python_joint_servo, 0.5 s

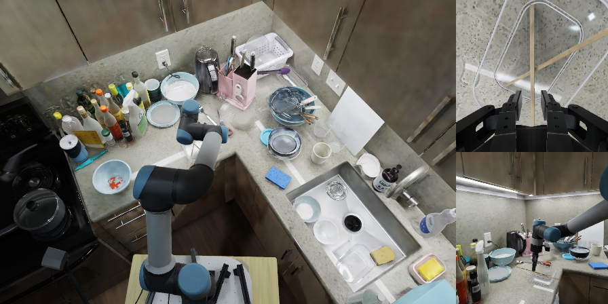R joints -187 -57 85 -123 -82 122, 713 74 78, 9 12 -99, -78 63 0, 26. Camera -182 -126 1450, 51 0 -86, 0 -100 0
arm.servo_j([-3.272, -0.989, 1.489, -2.152, -1.439, 2.122])
arm.gripper.move(0.026)

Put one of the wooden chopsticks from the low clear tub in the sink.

arm.servo_j([-3.267, -0.959, 1.507, -2.202, -1.439, 2.122])
arm.gripper.move(0.000)
